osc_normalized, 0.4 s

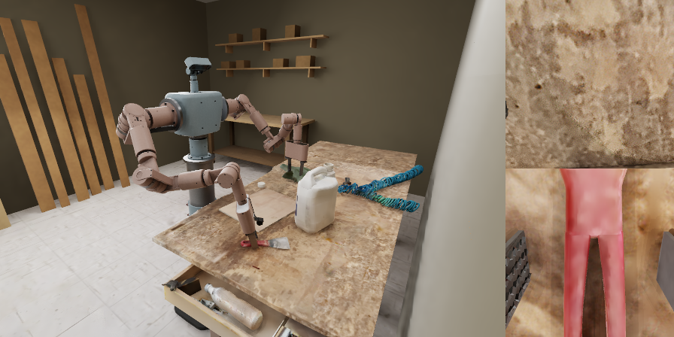R 571 -271 20, 21 15 -97, 59 -81 0, 58. L 454 352 105, 0 0 -100, 97 -23 0, 82. Camera 1063 -1011 662, -53 78 -34, 83 56 0

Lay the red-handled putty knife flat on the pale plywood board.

[-0.001, -0.001, -0.003, 0.000, 0.000, 0.000, -0.22, 0.000, 0.000, 0.000, 0.000, 0.000, 0.000, -0.99]
